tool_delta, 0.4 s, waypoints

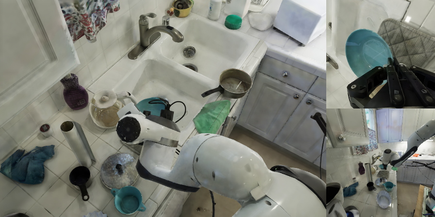R -60 898 555, 10 84 54, -15 55 -82, 2. Camera 1215, 0 81 59, 100 0 0

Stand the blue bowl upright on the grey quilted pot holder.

R497522494500500500498
